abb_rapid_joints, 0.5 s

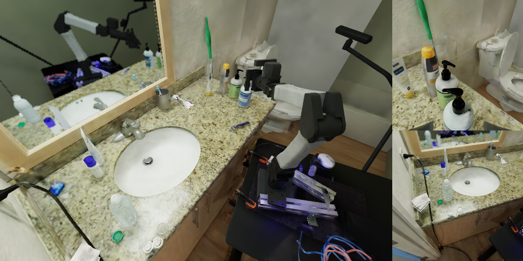R joints -67 80 57 7 0 0, 176 -409 167, 38 -88 -27, -92 -39 0, 74. Camera 224 480 671, 20 -68 -70, -96 -28 0
MoveAbsJ [-66.5,79.8,56.8,7.0,0.4,-0.1], vmax, fine, tool0;
g_MoveTo 74.0;

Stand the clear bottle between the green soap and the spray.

MoveAbsJ [-63.5,80.4,58.2,6.0,0.1,-0.4], vmax, fine, tool0;
